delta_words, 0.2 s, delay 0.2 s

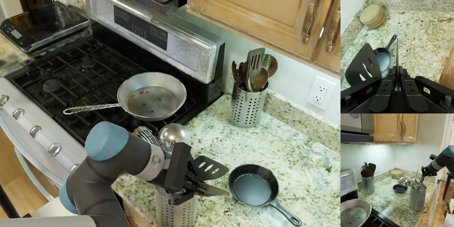R 69 694 461, 69 72 11, -24 37 -90, 4. Camera 943, 0 70 72, 100 0 0

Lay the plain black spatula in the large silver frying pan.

R right 10 up 29 near 1 tipright 2 close 4
